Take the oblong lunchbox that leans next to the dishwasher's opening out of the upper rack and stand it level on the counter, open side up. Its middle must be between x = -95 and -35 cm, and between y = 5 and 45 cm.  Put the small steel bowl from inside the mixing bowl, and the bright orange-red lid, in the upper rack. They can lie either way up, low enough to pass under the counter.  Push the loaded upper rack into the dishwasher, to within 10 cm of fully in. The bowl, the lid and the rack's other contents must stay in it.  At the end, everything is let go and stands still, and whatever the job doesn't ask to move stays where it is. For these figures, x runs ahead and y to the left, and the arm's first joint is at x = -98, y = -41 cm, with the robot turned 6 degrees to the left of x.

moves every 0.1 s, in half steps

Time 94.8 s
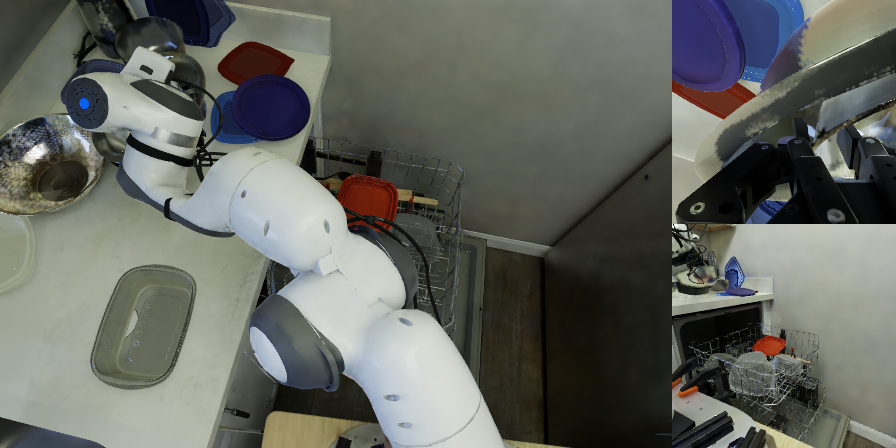C563 R420676417504573568405524480027e502622288

R504494506
R506496502
R504498499
R504500499
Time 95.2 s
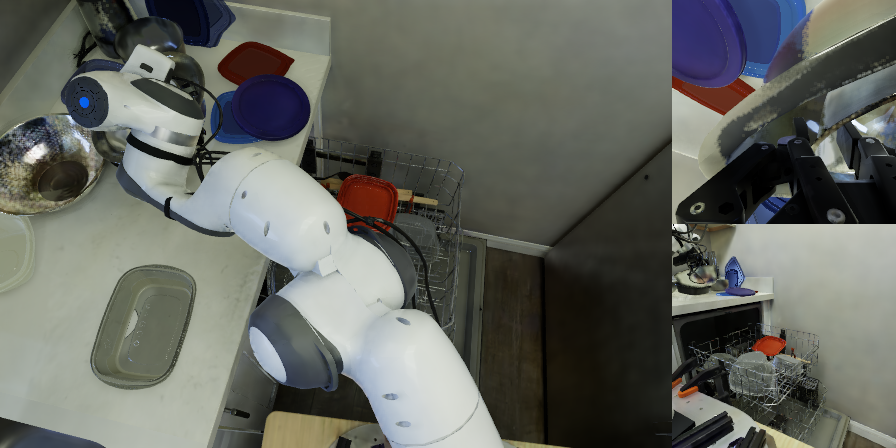C563 R420675418504573569405524480027e501623288

R503500497
R503500497
R503502497
R503502497
R503502497
R503502497
R503502497
R503502497
R503500497
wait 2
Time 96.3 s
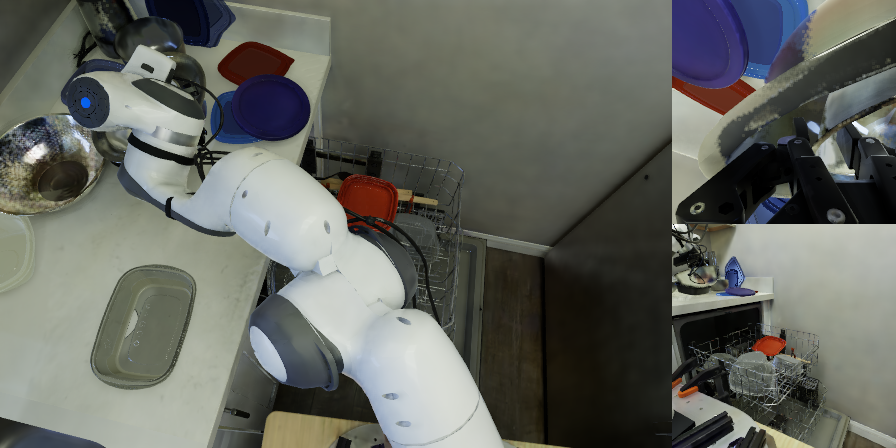C563 R421676418505573569405525480027e502623288

R499498496
R499498496
R499496496
R501496498
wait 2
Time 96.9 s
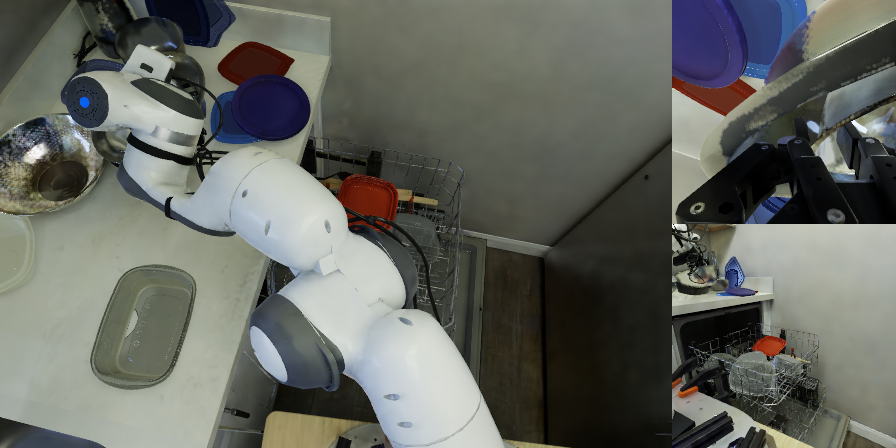C563 R421675417504573569405524480027e502622288

R502502501500500500472
R500502500500500500472
R500502500500500500475
R500500500500500500485
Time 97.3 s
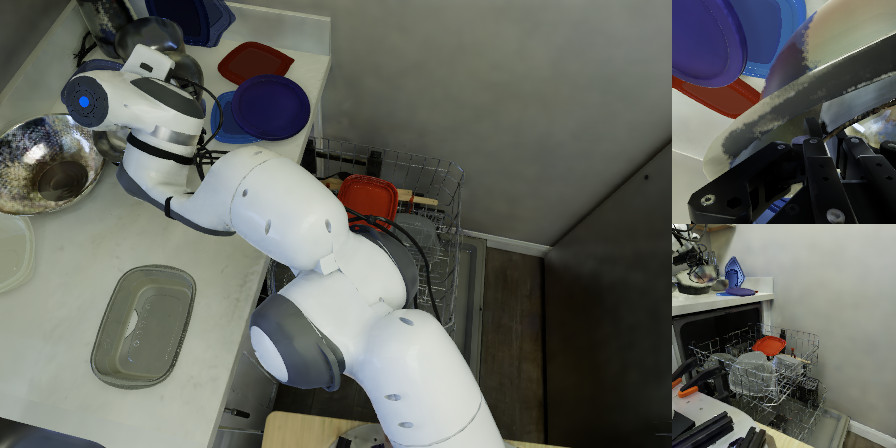C563 R420674417504573569405524480009e502622288

R502504501500500500489
R504510501500500500491
R504510501500500500491
R504510501500500500491
R504510501
R504510501
R504510501
R504510501
R497494501495500513491
R492480499493500527491
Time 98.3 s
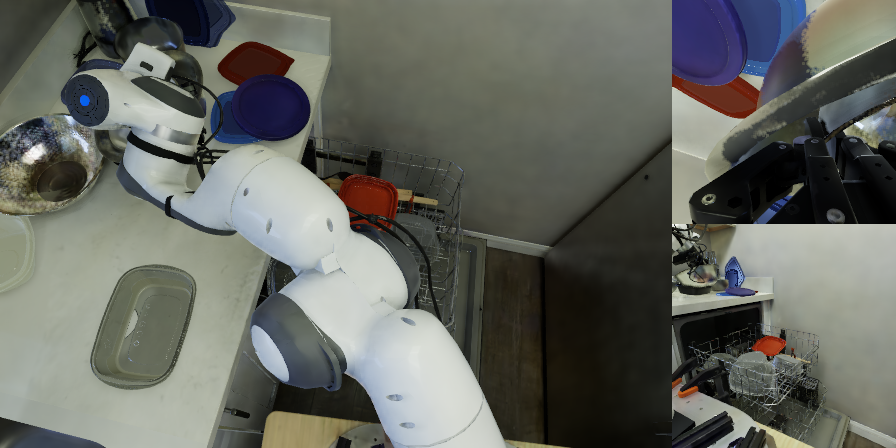C563 R420674417503573568405522480008e503621288

R485460499491500539491
R479440495488500547491
R477406486488500540492
R476378477488500534493
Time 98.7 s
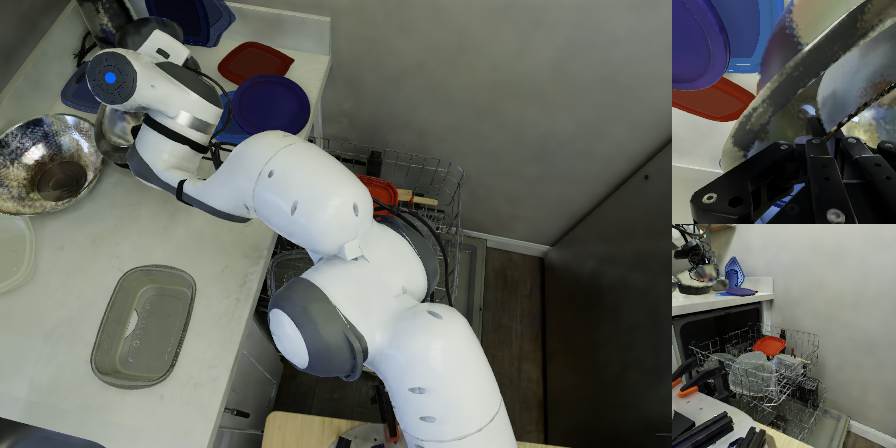C563 R420670418491575565402506479007e508618290

R489358464487498525493
R505350453487496521493
R526352448483494518493
R540354444484494516493
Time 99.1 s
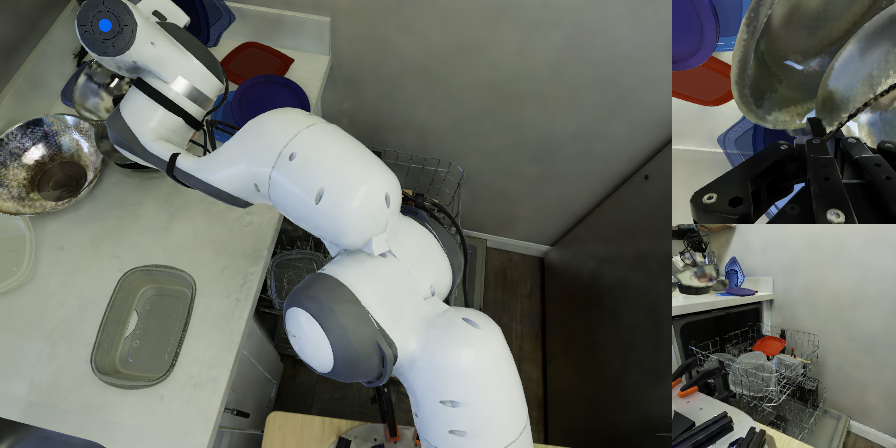C563 R420649414481577561402492479007e513607287

R532396456488494511493
R520436467492496506493
R504472476493496502493
R493490483495496502493
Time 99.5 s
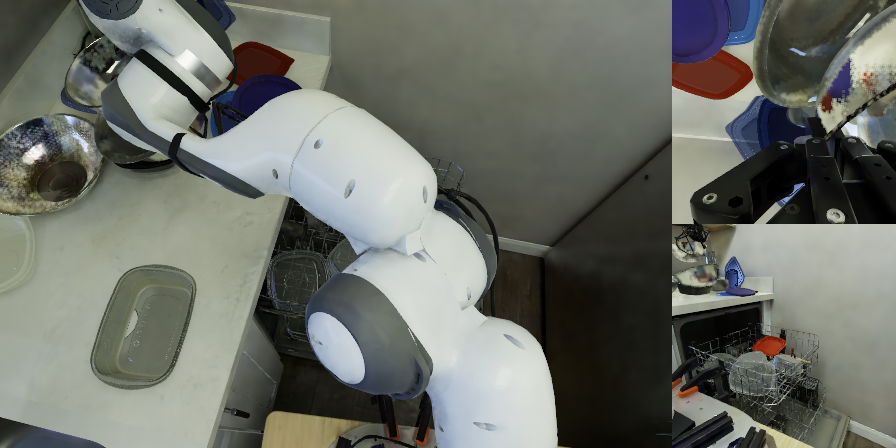C563 R424640410479578558403489479007e518600285

R491492489495496502493
R492484493497496503493
R495478496
R496480499
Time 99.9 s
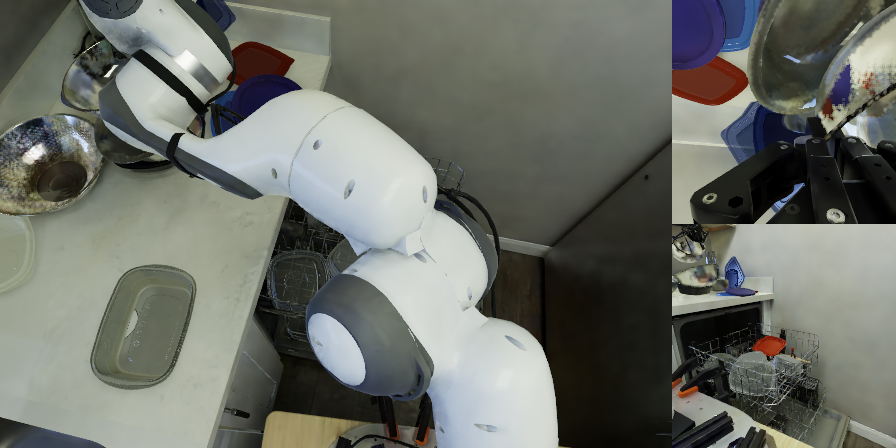C563 R424640409477579557403488478007e518599284

R499484502
R499492504
R501500504
R499502504
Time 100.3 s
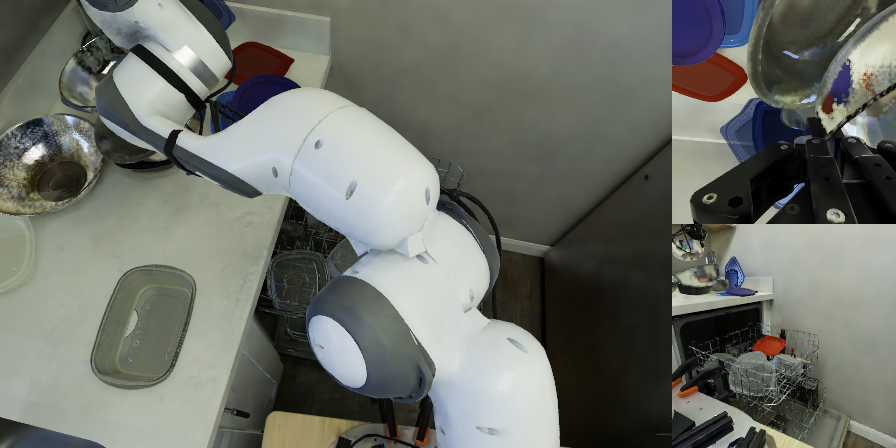C563 R424638409477579557403488477007e519599284

R499504504
R497504503
R497502503
R497502503
R497502503
R497504503
R497502503
R496502501
hold
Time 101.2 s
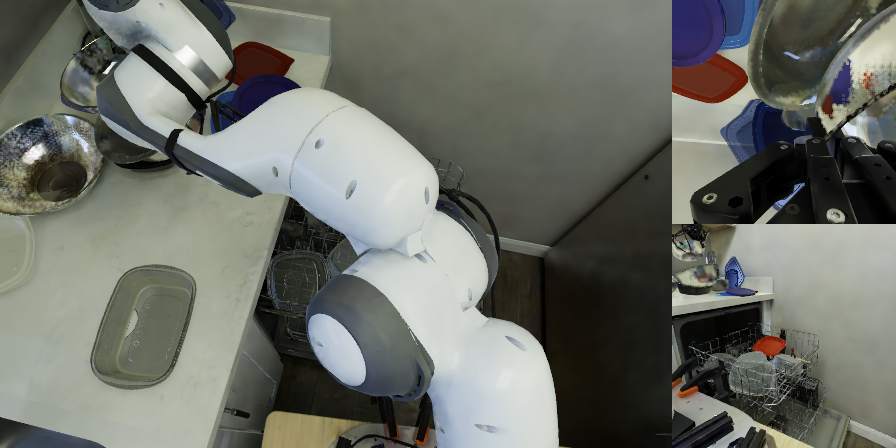C563 R424638409477579557403488478007e519599284

hold
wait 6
R531502496497500501493
R560504491497500503493
R587508486494500504493
